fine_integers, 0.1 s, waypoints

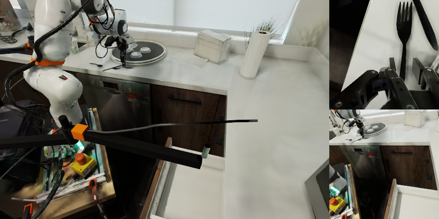R 356 497 38, -8 1 -100, 32 95 -2, 31. Camera 157 -695 615, 30 70 -65, 92 -40 0
35593,49679,3790,-4912,-30195,95,3060

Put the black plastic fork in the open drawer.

35564,50059,1801,-4462,-30401,-113,3008
